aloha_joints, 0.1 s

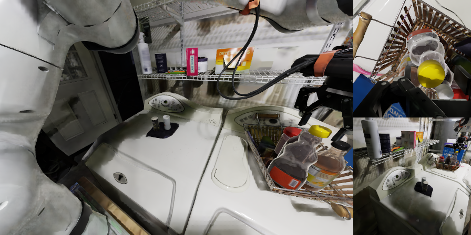R joints -7 34 -58 -84 31 104 -21, 435 -520 244, 0 0 -100, 71 70 0, 63. Camera 62 -322 441, 74 44 -51, 48 -87 -6
[-0.117, 0.593, -1.017, -1.474, 0.534, 1.814, -0.374, 0.71]

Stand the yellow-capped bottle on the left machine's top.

[-0.123, 0.597, -1.018, -1.463, 0.534, 1.808, -0.375, 0.72]
